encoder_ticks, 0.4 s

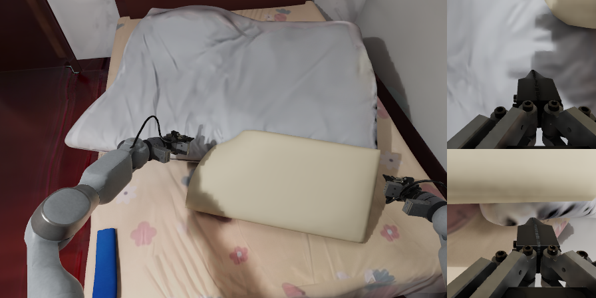R joints -35 22 3 59 -12 22 -27, 629 -623 202, 83 10 -55, 56 -14 81, 0. L joints 154 68 -80 -43 -32 -27 6, 808 109 198, 61 -58 -53, -57 14 -81, 0. Camera 111 -8 1102, 58 -1 -81, 0 -100 1
1644,2301,2077,2717,1917,2300,1741,0,3799,2824,1140,1559,1684,1738,2117,0

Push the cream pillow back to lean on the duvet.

1491,2179,2104,2835,2024,2266,1810,0,3752,2743,1150,1454,1706,1748,2104,15
